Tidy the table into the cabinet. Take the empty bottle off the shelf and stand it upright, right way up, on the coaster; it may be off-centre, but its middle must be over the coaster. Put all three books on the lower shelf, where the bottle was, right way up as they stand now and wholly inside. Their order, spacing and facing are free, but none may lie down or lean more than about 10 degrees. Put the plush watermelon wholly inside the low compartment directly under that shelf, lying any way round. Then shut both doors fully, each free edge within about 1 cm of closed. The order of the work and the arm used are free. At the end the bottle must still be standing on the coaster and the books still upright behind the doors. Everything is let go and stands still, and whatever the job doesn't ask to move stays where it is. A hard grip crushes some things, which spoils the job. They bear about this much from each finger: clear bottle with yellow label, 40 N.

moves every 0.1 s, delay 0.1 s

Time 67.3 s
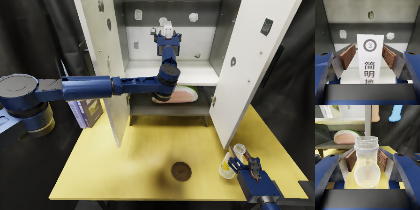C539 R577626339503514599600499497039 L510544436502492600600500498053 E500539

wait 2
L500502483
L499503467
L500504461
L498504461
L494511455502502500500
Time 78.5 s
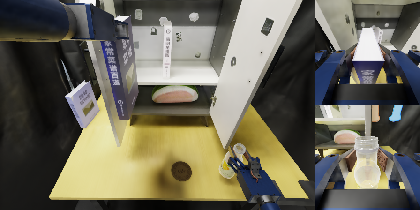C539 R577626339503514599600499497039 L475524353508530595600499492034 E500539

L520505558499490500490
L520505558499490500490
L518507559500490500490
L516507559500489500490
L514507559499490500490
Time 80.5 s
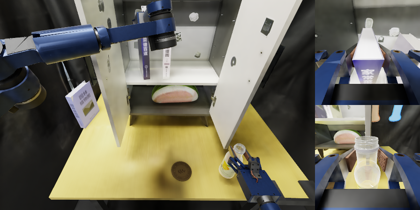C539 R577626339503514599600499497039 L482538439479531593597501522034 E500539

hold
L500500500500500500523
L500500500500500500523
L500500500500500500522
L500501500500500500507
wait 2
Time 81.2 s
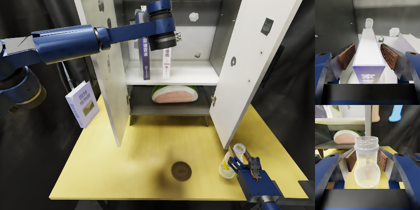C539 R577626339503514599600499497039 L482538439478531593597500523055 E500539

hold
L504495485
L508490470
L510487464
L509486462
L509495463502503499500
L509504463503505498500
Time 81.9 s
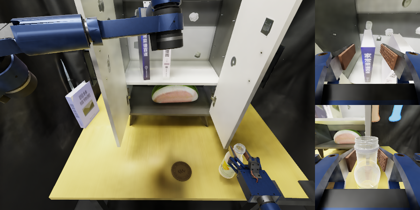C539 R577626339503514599600499497039 L486533422479530593598499522055 E500539

L506516462504508497500
L506525460505510496500
L503534457505512495500
L502538455506514493500
L501542455505515491500
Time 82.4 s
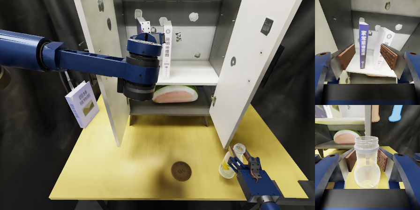C539 R577626339503514599600499497039 L491544400499522598599489503055 E500539

L501542455504515491500
L498545454503514490500
L497546454502513489500
L495546456500512490507
L494546457499512490507
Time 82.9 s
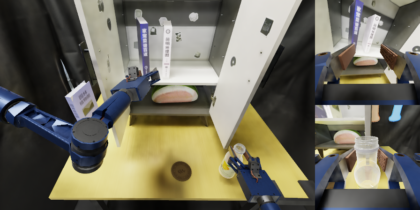C539 R577626339503514599600499497039 L491565375529511595592471476056 E500539

L490544460499510491508
L485544463498507493505
L478543466499505495506
L471543468500503497500
L463543470500499499506
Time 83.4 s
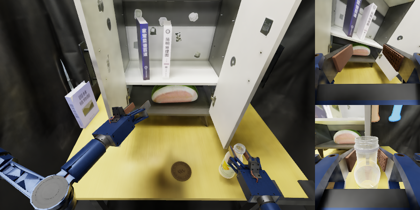C539 R577626339503514599600499497039 L484585355545505589582459461064 E500539

L457542471500496501505
L451540482501493503507
L446538493502491506505
L445535503502490507506
L446532511502490507505
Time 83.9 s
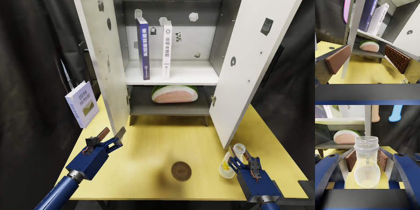C539 R577626339503514599600499498039 L460605346535504594588463469071 E500539

L448530519502490508500
L449529525502490508500
L453527532502491508500
L458526536501491507500
L460525541500492507500
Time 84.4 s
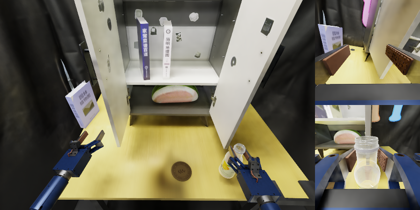C539 R577626339503514599600499497039 L433621358516505599596477485073 E500539

L463523543500493507500
L462521545500494507500
L463521545499495506500
L462520546498495505500
L463519545497495505500
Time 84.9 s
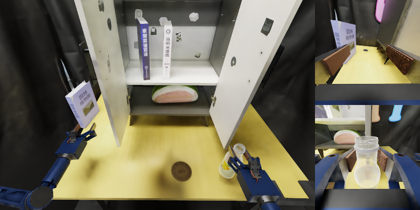C539 R577626339503514599600499497039 L412635381504508600599488497073 E500539

L461518545497496505500
L460517545496497505500
L458516544495497505500
L457514543495498504500
L465510533496499503500
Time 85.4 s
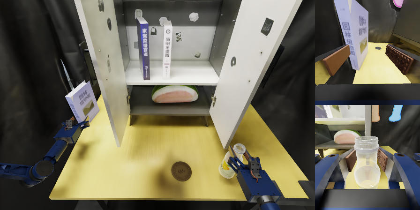C539 R577626339503514599600499497039 L391645405497517598600497504073 E500539

L473506524497499502500
L487503512
L497500503
L500500500
hold
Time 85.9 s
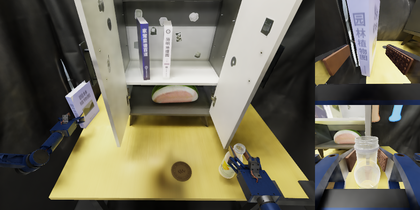C539 R577626339503514599600499497039 L382648413495521598600500505073 E500539

L499503512499501501500
L498505523
L498504525
L499505525
L500504521
L500503517
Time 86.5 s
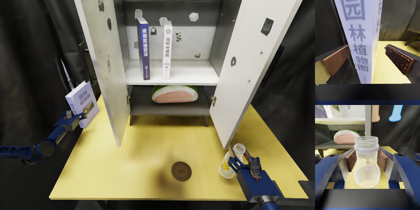C539 R577626339503514599600499497039 L381650424496521598600501504073 E500539

L501502509500501500460
L501501502500501500460
L500500500500500500460
L500500500500500500460
L500500500500500500466
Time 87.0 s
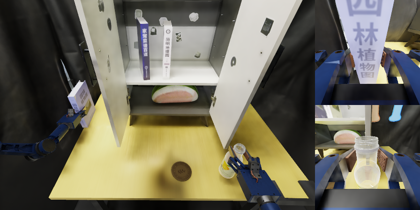C539 R577626339503514599600499497039 L382650428497521598600500504035 E500539

L500500500500500500466
L500500500500500500466
L502495500
L504489500
L504488500
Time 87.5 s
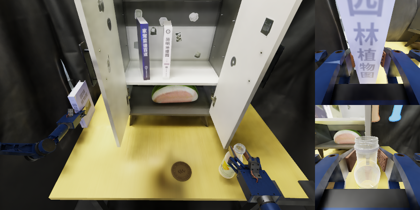C539 R577626339503514599600499497039 L382650427496522597600500504034 E500539

L504488501
L502493501
L500498501
hold
hold
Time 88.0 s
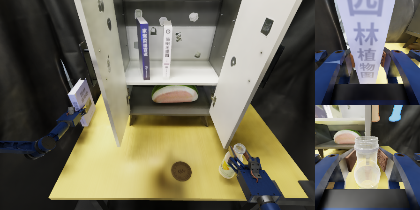C539 R577626339503514599600499497039 L383647428497522597600500503034 E500539

L509494487501499500490
L518490475502498500490
L527489462501498499490
L532486454501497500490
L533486451
L533487450500498499490
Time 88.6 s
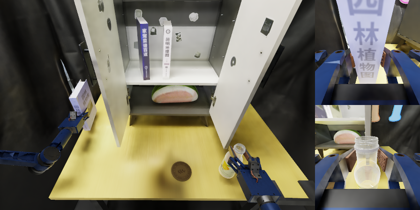C539 R577626339503514599600499497039 L395640410492519598600501508034 E500539

L530487449
L528488449
L527487447
L525487446
L524487445499502499490
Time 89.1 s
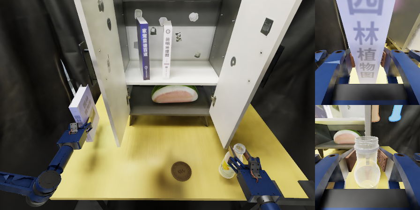C539 R577626339503514599600499497039 L410632383490519598600501510034 E500539

L524487445
L521487444499503500490
L522488443499504499490
L520488444499504499490
L521488444499505499490
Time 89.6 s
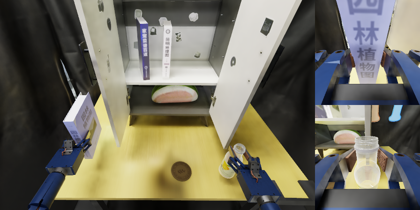C539 R577626339503514599600499497039 L422623353496519598600500504034 E500539

L520490444499505500490
L521488444500506499490
L525489445499507499490
L528491448499507500490
L536489458499510499490
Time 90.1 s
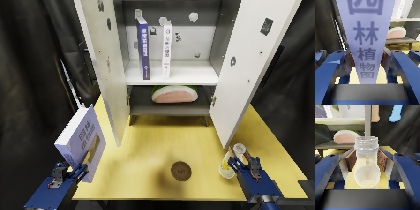C539 R577626339503514599600499497039 L435616324508518598600501491034 E500539

L542490468499512500490
L541491488500512500490
L539492506500513499490
L535489527500514499490
L531488543501514500490
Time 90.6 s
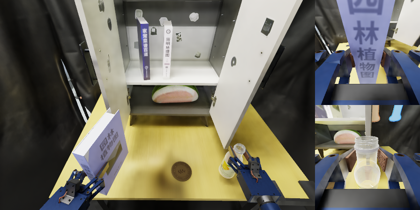C539 R577626339503514599600499498039 L456611317531520593595499469034 E500539

L527482550502513500490
L524479552502512499490
L525470549502509500490
L523466545502506501490
L528460538501503500490
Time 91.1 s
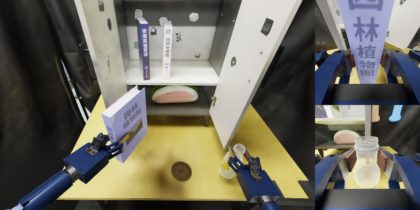C539 R577626339503514599600499497039 L471603342550520584586499449034 E500539

L531456536
L535457530
L537454530501499499490
L536457531501497499490
L539457531502498499490
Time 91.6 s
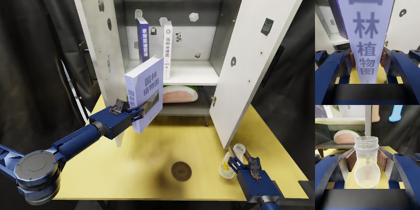C539 R577626339503515599600499497039 L487582360549521585587500450034 E500539

L540460533502498500490
L539463535502498500490
L540468536502498499490
L540472539502497499490
L540481542501497499490
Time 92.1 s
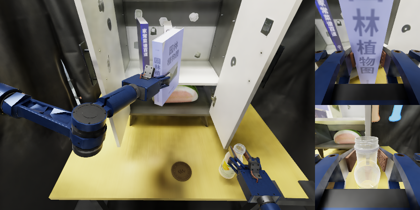C539 R577626339503515599600499497039 L507564380545519587589500454034 E500539

L540488543501498499490
L539493545500497500490
L538496546498497501490
L534498544
L528500542500498500490
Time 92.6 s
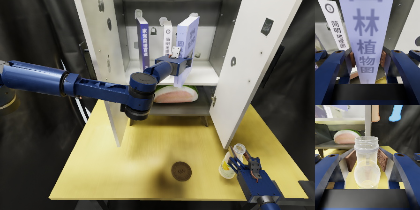C539 R577626339503515599600499497039 L528560404541519589591500459034 E500539

L522504543
L521506543
L518506540
L516505537
L513508529
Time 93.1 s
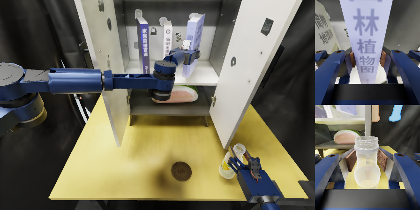C539 R577626339503515599600499497039 L539562427539519590592500460034 E500539

L510511522
L507515513
L504516507
L502510503
L501503500
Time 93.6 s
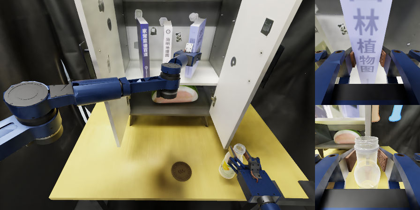C539 R577626339503515599600499497039 L543568435539519590592501460034 E500539

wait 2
L500501500
L500502500
L500502500
L500503500
L500503500
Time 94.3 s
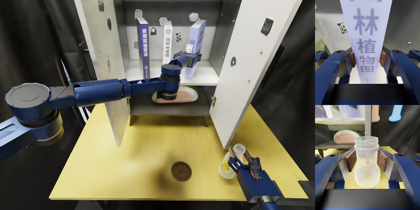C539 R577626339503515599600499497039 L543569435539519590592500460034 E500539

L500503500
hold
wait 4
L500501500
L500502500
L500503500
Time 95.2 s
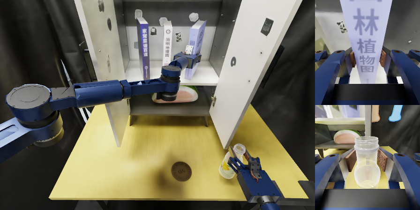C539 R577626339503515599600499497039 L543570435539519590592500460034 E500539

L500503500
L500503500
L500502500
L500503500
L500503500
